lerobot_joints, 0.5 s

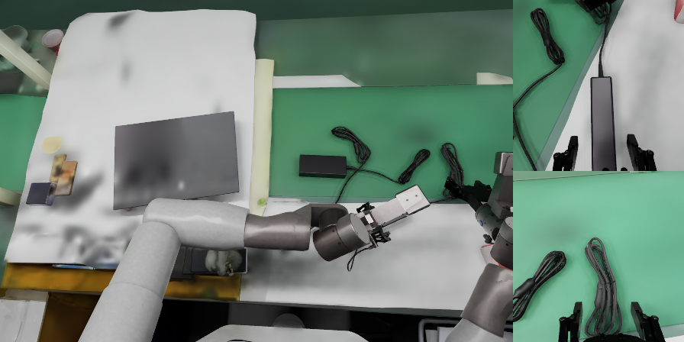R joints -10 12 30 -107 -9 53 32, 423 -453 17, 70 -9 -71, -13 -99 0, 61. L joints -59 0 92 -93 -92 47 43, 312 -220 41, 25 -51 -82, -90 -43 -1, 61. Camera 148 -1 832, 35 11 -93, 4 -99 -10
{"right_j1.pos": -9.9, "right_j2.pos": 12.1, "right_j3.pos": 30.0, "right_j4.pos": -106.8, "right_j5.pos": -9.0, "right_j6.pos": 52.6, "right_j7.pos": 31.6, "right_grip.pos": 86, "left_j1.pos": -58.8, "left_j2.pos": 0.5, "left_j3.pos": 92.4, "left_j4.pos": -93.0, "left_j5.pos": -91.7, "left_j6.pos": 46.5, "left_j7.pos": 43.0, "left_grip.pos": 87}

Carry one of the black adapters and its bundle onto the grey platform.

{"right_j1.pos": -7.2, "right_j2.pos": 13.7, "right_j3.pos": 28.7, "right_j4.pos": -101.8, "right_j5.pos": -9.1, "right_j6.pos": 50.4, "right_j7.pos": 31.8, "right_grip.pos": 86, "left_j1.pos": -58.4, "left_j2.pos": -1.1, "left_j3.pos": 93.7, "left_j4.pos": -89.5, "left_j5.pos": -89.7, "left_j6.pos": 45.3, "left_j7.pos": 40.4, "left_grip.pos": 84}
